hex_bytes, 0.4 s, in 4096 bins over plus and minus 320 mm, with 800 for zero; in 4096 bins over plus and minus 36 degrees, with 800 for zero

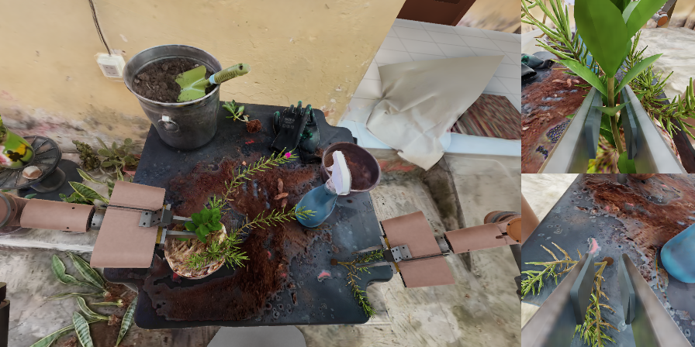R 303 530 110, -76 65 -7, -23 -17 96, 20. L -68 447 141, 94 34 5, 5 -1 -100, 15. Camera 605, 10 84 53, 99 -12 0

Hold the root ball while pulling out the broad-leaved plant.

84780A83A8117BA7FCBE3800800800800800800D56
